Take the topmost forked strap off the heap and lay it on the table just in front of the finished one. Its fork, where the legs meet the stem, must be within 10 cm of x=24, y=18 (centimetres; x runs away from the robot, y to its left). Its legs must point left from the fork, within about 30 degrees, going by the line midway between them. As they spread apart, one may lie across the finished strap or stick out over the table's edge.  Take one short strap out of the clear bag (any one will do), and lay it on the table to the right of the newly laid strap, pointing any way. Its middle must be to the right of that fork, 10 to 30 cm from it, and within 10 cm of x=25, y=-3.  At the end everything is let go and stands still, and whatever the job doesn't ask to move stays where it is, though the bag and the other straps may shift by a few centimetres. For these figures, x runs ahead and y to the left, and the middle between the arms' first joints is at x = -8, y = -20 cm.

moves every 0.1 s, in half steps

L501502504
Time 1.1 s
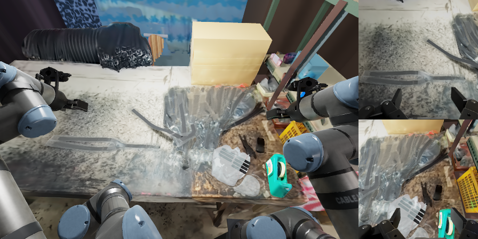C549 R601627358503586550600500495088 L394628369501587549600500497087

L508506519497500496500
L519514541491500491500
L534526569486500486500
L556540600480500481500
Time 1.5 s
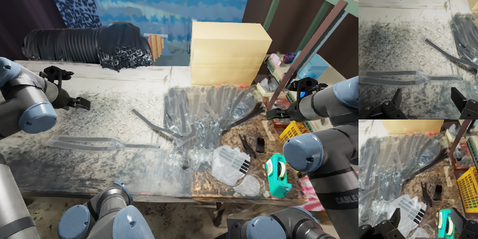C549 R601627358503586550600500495088 L396630373504589546600497497087

L585560627474500481500
L620582652468500480500
L663610669462500481500
L639592634469500488500
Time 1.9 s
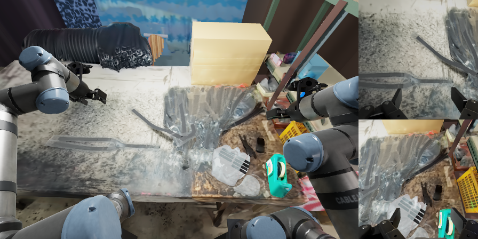C549 R601627358503586550600500495088 L409638390512593535599488498087

L675616636467500492500
L716642631466500496500
L681618601472500499500
L726648594469498502500
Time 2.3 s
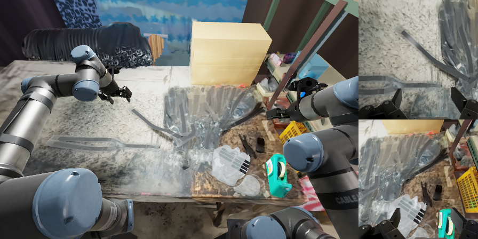C549 R601627358503586550600500495088 L430653405515596522599485500087

L674612564477500503500
L719644555477498507500
L669610537483500506500
L716646527481500510500
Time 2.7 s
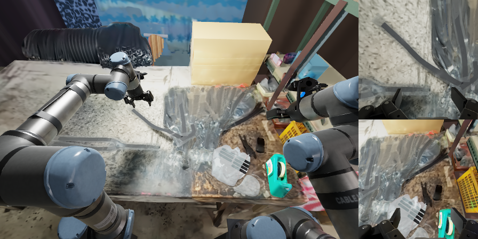C549 R601627358503586550600500495088 L454668413513598512599487501087

L667612515485500508500
L711646502484500512500
L740668481484498514500
L696640480488498513500
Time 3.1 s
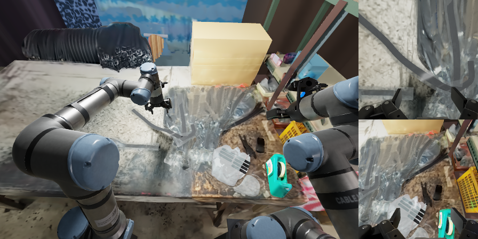C549 R601627358503586550600500495088 L478685413508600505600491502087

L708652461488500515500
L696648450490500515500
L680640444492500513500
L645614449495500511500
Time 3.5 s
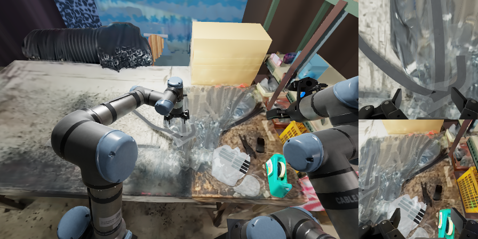C549 R601627358503586550600500495088 L502703408503600501600497503087

L597578462497500508500
L557546477
L530524488
L515512496
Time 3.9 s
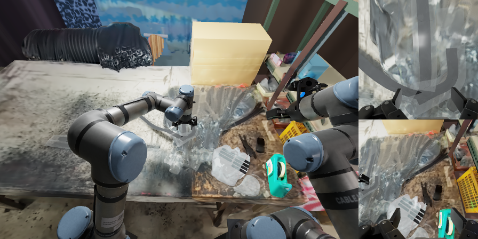C549 R601627358503586550600500495088 L511710404500600500600500503087

L508506499
L504502500
hold
hold
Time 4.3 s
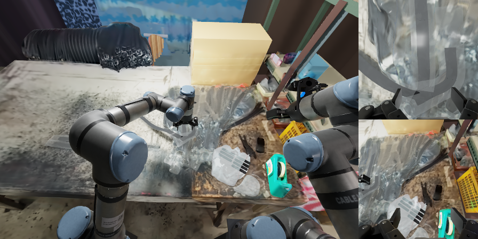C549 R601627358503586550600500495088 L512711404500600500600500503087

hold
hold
L498502502500500500460
L498504502500500500460
L498506502500500500460
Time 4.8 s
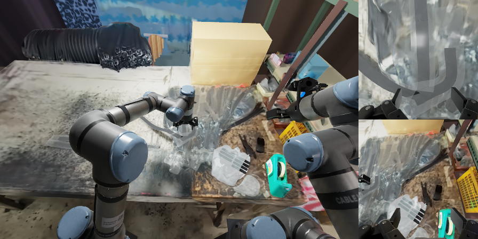C549 R601627358503586550600500495088 L512711404500600500600500503079

L498508502
L498508502500500500460
L496510500500500500473
L496510500500500500482
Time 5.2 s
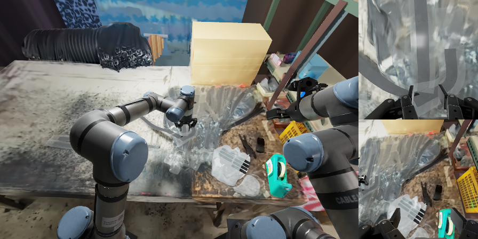C549 R601627358503586550600500495088 L512711405500600500600500503041

L496510500500500500482
L496510500498500500495
L496510500
L496510500
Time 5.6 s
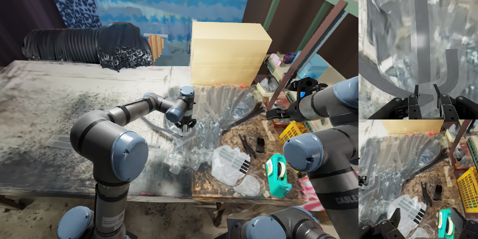C549 R601627358503586550600500495088 L511712405500600500600500503029

L498510500
L498510500
L498508500
L498508500
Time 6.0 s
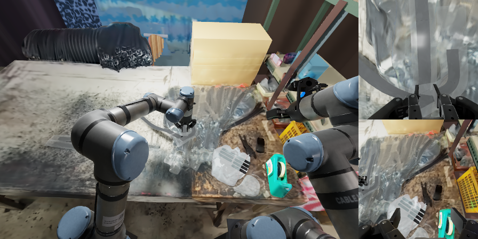C549 R601627358503586550600500495088 L511713405500600500600500503029

L498508500
L498510498
L498510498
L498512498
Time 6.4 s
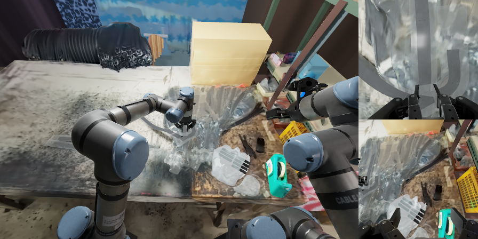C549 R601627358503586550600500495088 L511714405500600500600500503029

L498512498
L498510498
L498510498
L498508498
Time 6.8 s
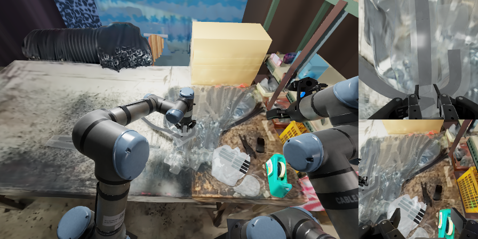C549 R601627358503586550600500495088 L511715405500600500600500503029

L498510498
L498510498
L498510498
L498510498
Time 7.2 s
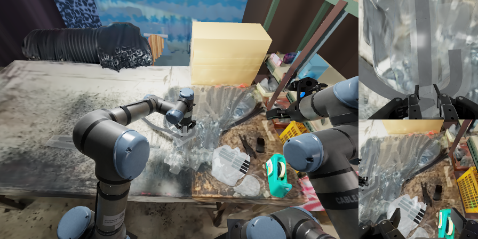C549 R601627358503586550600500495088 L511716405500600500600500503029

L498508498
L498510498
L498510498
L498510498
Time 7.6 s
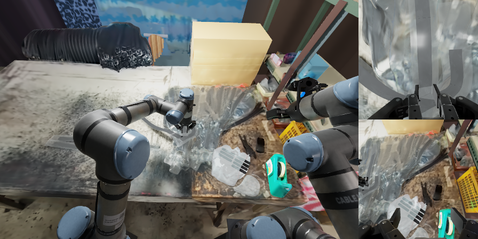C549 R601627358503586550600500495088 L511716405500600500600500503029

L498508498
L498508498
L498508498
L498508498
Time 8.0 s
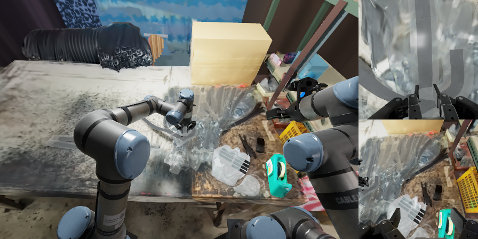C549 R601627358503586550600500495088 L511717405500600500600500503029

L498508498
L498506500
L498506500
L498506500
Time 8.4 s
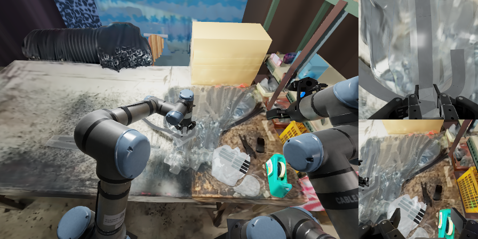C549 R601627358503586550600500495088 L511718405500600500600500503029

L498506498
L498506498
L500506498
L500506498
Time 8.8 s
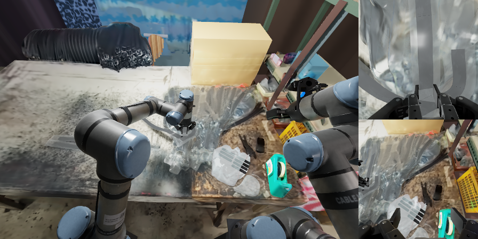C549 R601627358503586550600500495088 L511718405500600500600500503029

L500506500
L500506498
L500506498
L498506498
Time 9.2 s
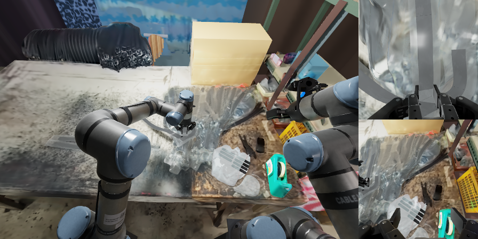C549 R601627358503586550600500495088 L511719405500600500600500503029

L498506498
L498506498
L500506498
L500506498
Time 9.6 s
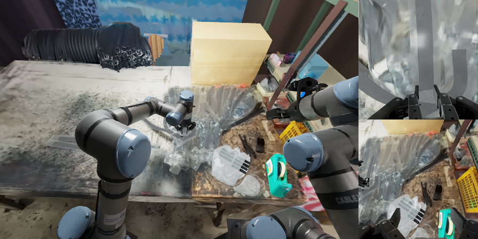C549 R601627358503586550600500495088 L511719405500600500600500503029

L500500500
hold
hold
L500496500
L500496500
